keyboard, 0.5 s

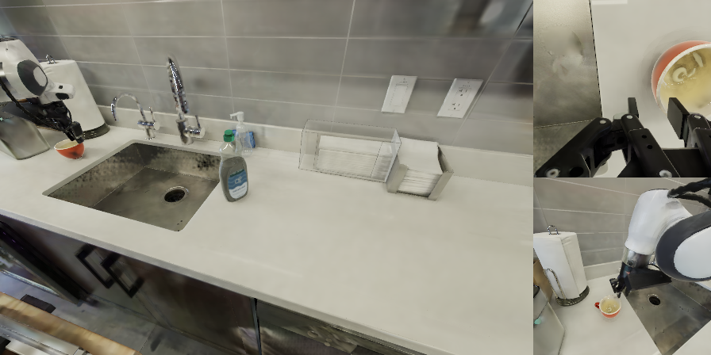R -757 390 768, -7 98 18, -93 -13 35, 35. Camera 482, -1 61 79, 100 2 0

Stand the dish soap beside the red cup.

> d65 r20 s26 e4 l2 z35
